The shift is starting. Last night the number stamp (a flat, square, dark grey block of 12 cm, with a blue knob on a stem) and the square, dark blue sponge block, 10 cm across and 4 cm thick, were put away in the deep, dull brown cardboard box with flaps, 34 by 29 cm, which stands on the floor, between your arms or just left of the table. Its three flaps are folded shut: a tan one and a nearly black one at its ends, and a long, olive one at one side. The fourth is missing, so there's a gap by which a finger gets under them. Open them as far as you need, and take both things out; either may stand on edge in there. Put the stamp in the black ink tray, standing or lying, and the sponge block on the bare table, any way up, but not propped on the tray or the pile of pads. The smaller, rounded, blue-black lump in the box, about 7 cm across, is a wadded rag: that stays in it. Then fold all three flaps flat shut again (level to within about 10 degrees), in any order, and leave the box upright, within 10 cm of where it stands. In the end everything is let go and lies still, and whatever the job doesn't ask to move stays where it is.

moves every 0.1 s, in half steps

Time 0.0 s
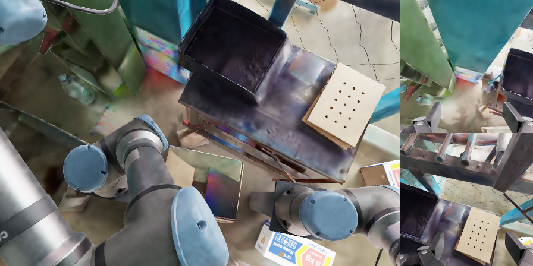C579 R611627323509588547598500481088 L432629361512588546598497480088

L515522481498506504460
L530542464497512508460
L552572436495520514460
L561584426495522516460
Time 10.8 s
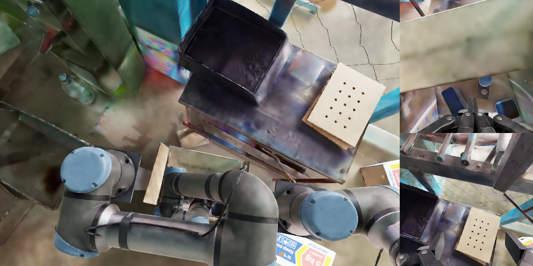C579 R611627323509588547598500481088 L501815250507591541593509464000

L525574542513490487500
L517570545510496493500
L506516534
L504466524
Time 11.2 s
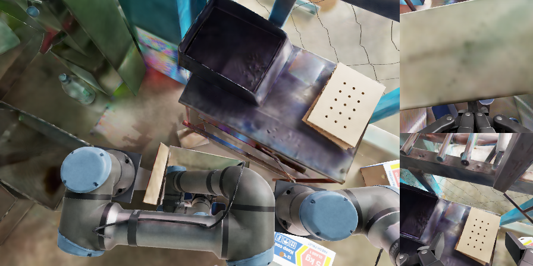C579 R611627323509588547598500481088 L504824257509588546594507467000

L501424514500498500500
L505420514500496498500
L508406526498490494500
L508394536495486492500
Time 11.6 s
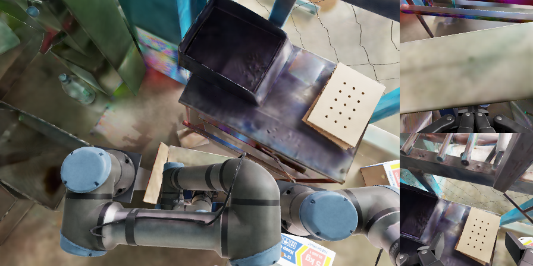C579 R611627323509588547598500481088 L505808260509589545595505470000

L514390559493482492500
L519396573493482492500
L523414595493482492500
L523426601493482490500
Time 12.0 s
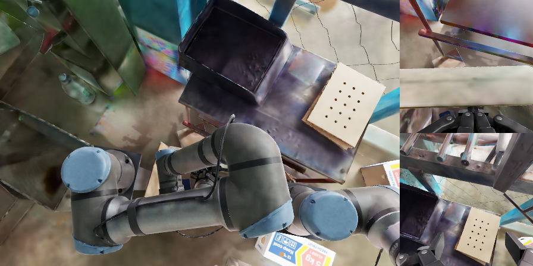C579 R611627323509588547598500481088 L508791274509590543598500481000

L521454597495482492500
L520470585495484492500
L511490547498490496500
L508494522
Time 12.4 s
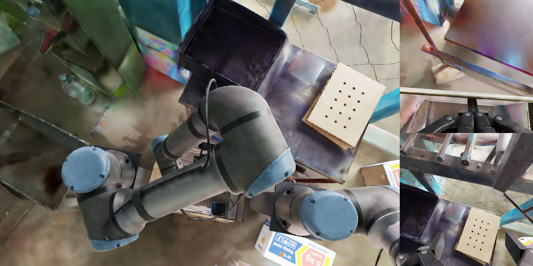C579 R611627323509588547598500481088 L510786287508591541599496490000

hold
hold
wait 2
L490500469498498502500
L479500435494494506500
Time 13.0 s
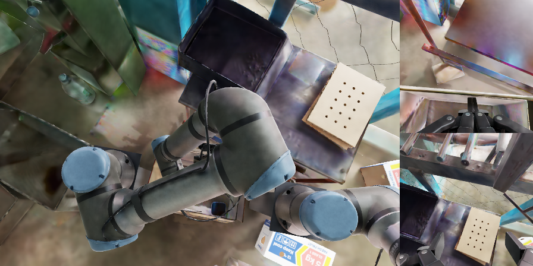C579 R611627323509588547598500481088 L510786286508591541599496490000

L462512392489488513500
L455524377487484515500
L452566381485482517540
L457600401487482517540
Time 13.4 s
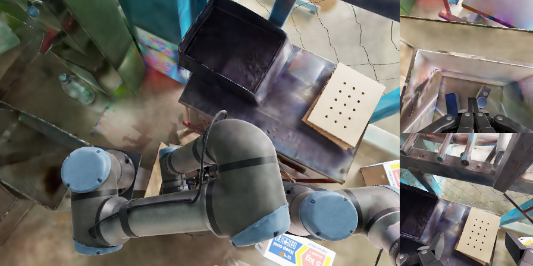C579 R611627323509588547598500481088 L502793264495594533600505500007

L461632429485484517540
L462640442487484515540
L463646454487486515540
L465646454487484515538
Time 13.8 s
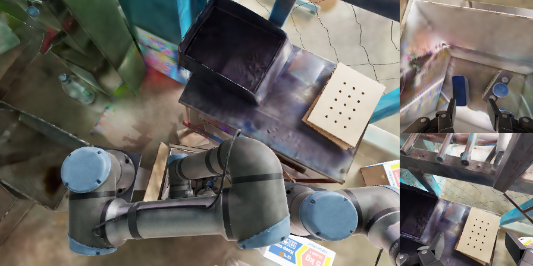C579 R611627323509588547598500481088 L496818253483596524598515509055

L469624460489488515526
L474602468491488511514
L485556483496494506500
L489526493
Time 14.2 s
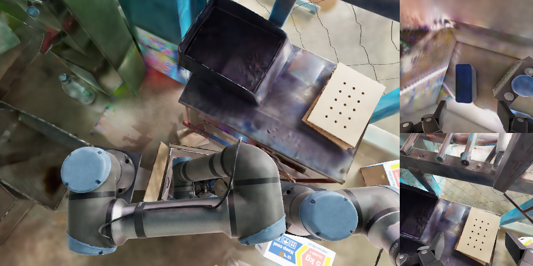C579 R611627323509588547598500481088 L492834248476595518597521514075

hold
hold
hold
L522498506501502490500
L545496515503502480500
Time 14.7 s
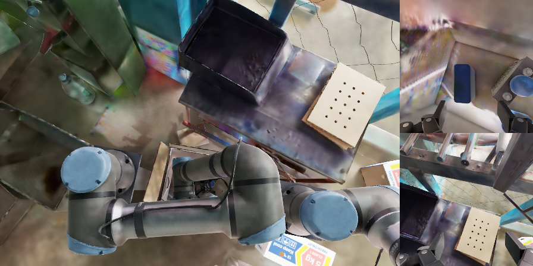C579 R611627323509588547598500481088 L495834249479596519597518514075

L574492525504504468500
L582492530504502464500
L580492529504504466500
L572494525504502470500
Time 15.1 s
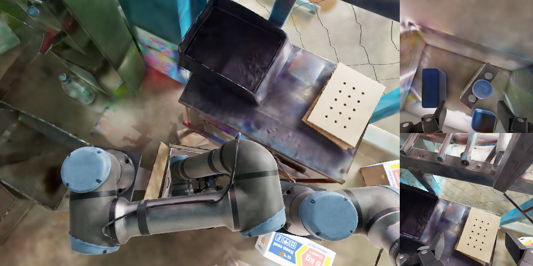C579 R611627323509588547598500481088 L507832253499598521599499513075

L541496513503502484500
L517498507502500494500
hold
hold
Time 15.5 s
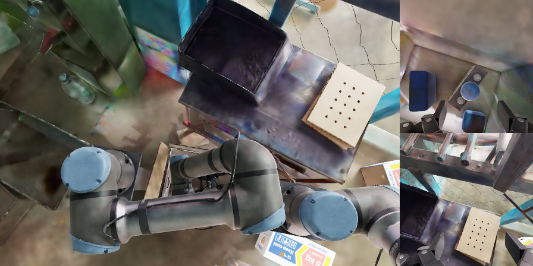C579 R611627323509588547598500481088 L512832255505597522599492512075

hold
L502520506500500500490
L503540510500500500490
L503560514500500500490
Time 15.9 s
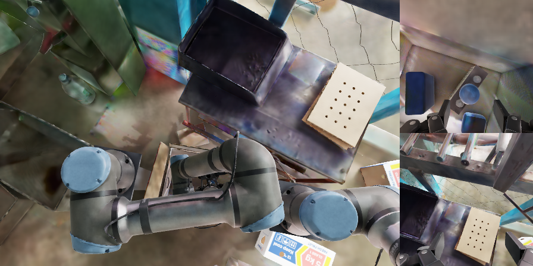C579 R611627323509588547598500481088 L513836256506597523599492512066

L501562514
L501560514
L501558512
L501536508500500500460
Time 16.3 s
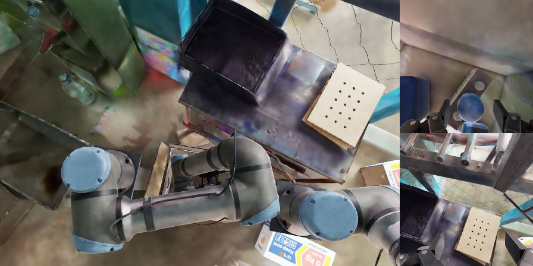C579 R611627323509588547598500481088 L514846258506597523599491512065

L498518502500500500460
L496502500500500500460
L498500500500500500460
L498500500500500500462
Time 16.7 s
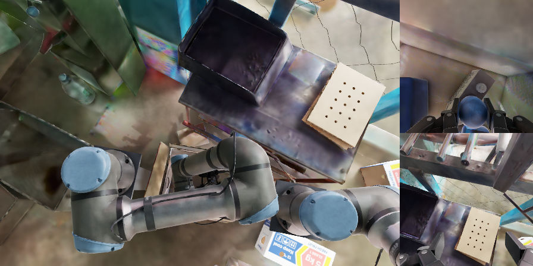C579 R611627323509588547598500481088 L514847258506597523599491512039

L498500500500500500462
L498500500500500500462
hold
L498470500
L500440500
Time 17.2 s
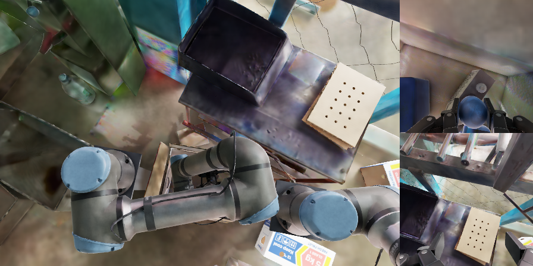C579 R611627323509588547598500481088 L513847258506597523599492512039

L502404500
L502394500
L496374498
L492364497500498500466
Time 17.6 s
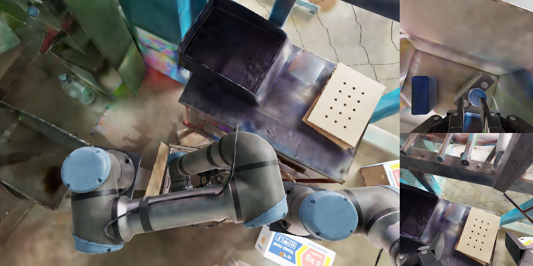C579 R611627323509588547598500481088 L512828258506597523599492512026

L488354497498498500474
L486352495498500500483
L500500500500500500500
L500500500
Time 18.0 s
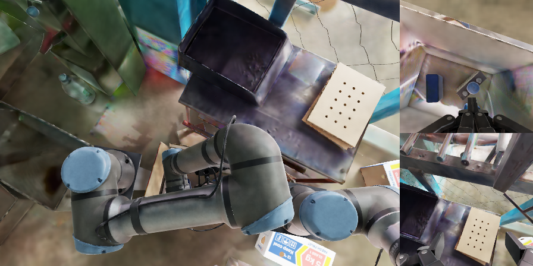C579 R611627323509588547598500481088 L511810258505597522599492512000

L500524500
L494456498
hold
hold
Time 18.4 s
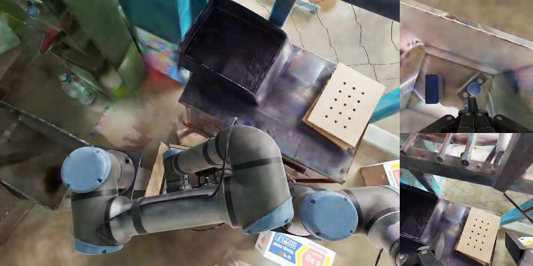C579 R611627323509588547598500481088 L510808258505597522599492513000

hold
L508530495498500498540
L514560493500500496540
L521588491500500494540
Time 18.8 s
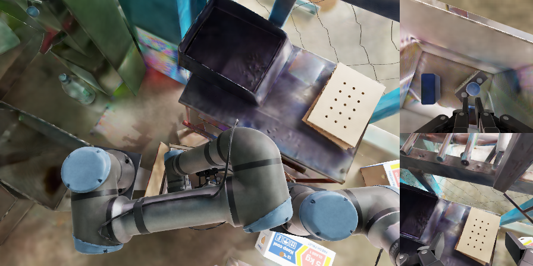C579 R611627323509588547598500481088 L512815257507597522599490513019

L521592491502500494540
L521592491500498496540
L519586489500498496538
L512552493500498498526
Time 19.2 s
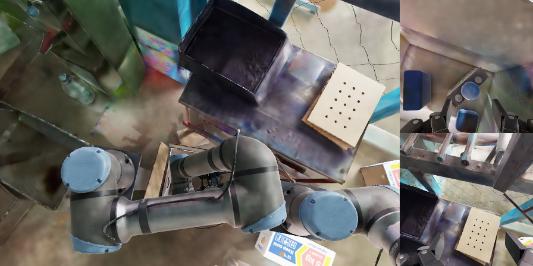C579 R611627323509588547598500481088 L515831255509597522598488513067

L504524496500500498514
hold
hold
hold
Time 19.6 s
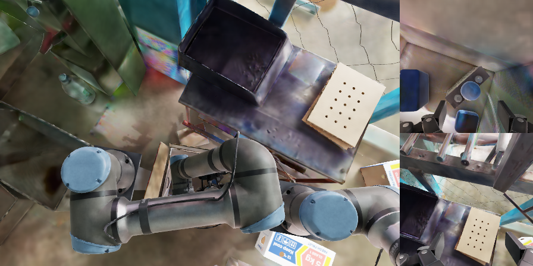C579 R611627323509588547598500481088 L516832255510597522598487513075

hold
L504520504500500500490
L505540510500500500490
L507558514500500500490
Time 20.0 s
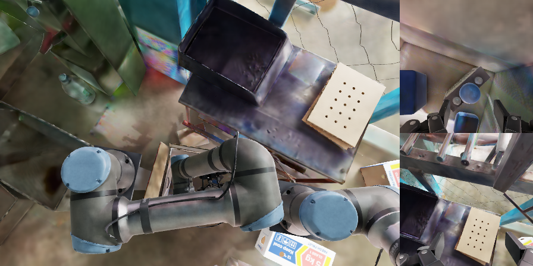C579 R611627323509588547598500481088 L516837256510597522598487513066

L505562514
L507560514
L505560512
L503536508500500500460
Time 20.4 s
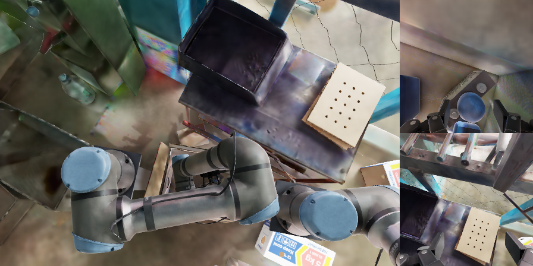C579 R611627323509588547598500481088 L518847258510597522598487513065

L500516504500500500460
L498500500500500500460
L498500500500500500460
L500500500500500500462
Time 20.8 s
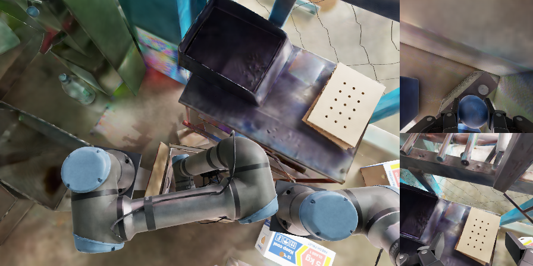C579 R611627323509588547598500481088 L518848259510597522598487513039

L500500500500500500462
L500500500500500500462
hold
L500468500
L500438500
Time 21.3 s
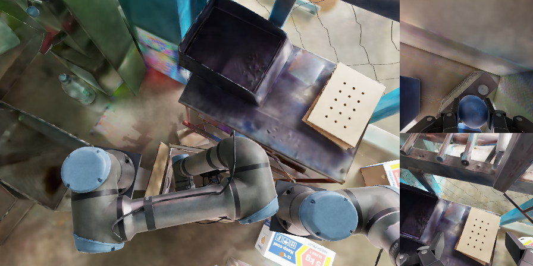C579 R611627323509588547598500481088 L517846258510597522598487513039

L498402498
L498392498
L487372493500500502490
L483362489
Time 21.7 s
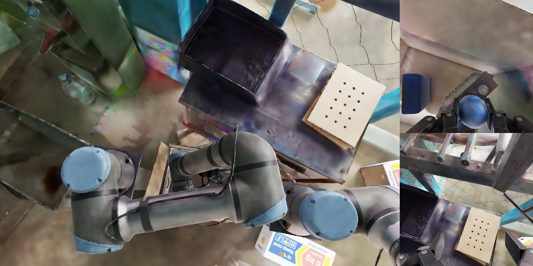C579 R611627323509588547598500481088 L515825258509597522598488513039

L477354486500500504490
L475352486
L473350486500498502490
L471350486500498502490
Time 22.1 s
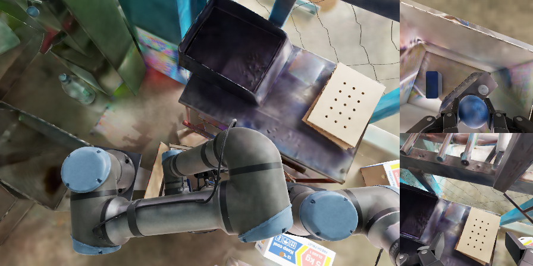C579 R611627323509588547598500481088 L510799255507597522599490514039

L473350488
L473348492502500502490
L478348500
L480348507500500502490
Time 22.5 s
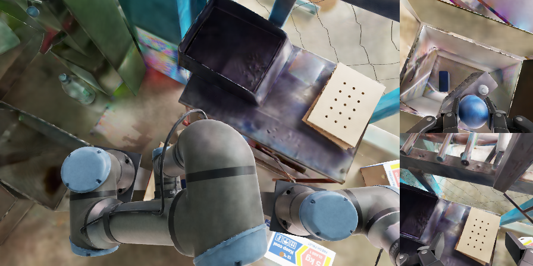C579 R611627323509588547598500481088 L505775254505597523599491514039

L485350519
L490348527
L495352538
L499354544
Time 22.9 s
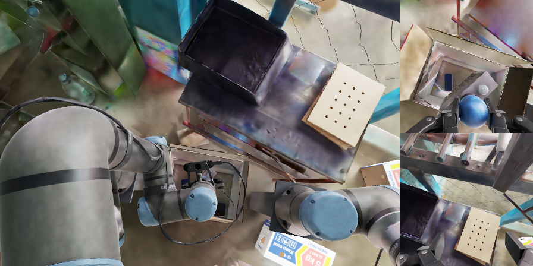C579 R611627323509588547598500481088 L502745259504597522599493514039

L502358558
L506360564
L509362572
L511364571
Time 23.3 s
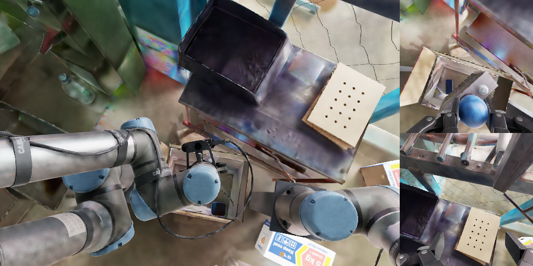C579 R611627323509588547598500481088 L503720270504597522599492514039

L513364575
L511366577502500496490
L514370583
L514374587
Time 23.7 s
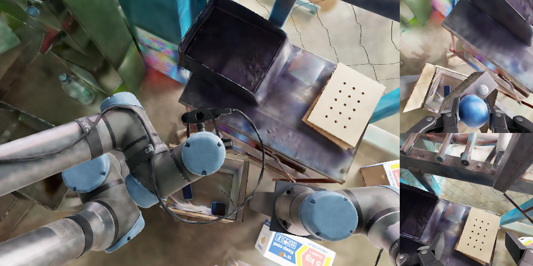C579 R611627323509588547598500481088 L505697284506597523599491514039

L519384599
L519390607
L522408621500500498490
L525416627
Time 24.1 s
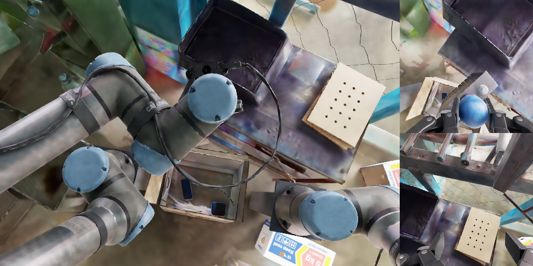C579 R611627323509588547598500481088 L508680301506597523599490514039

L527436636500502496490
L532446638
L532464644
L536472646
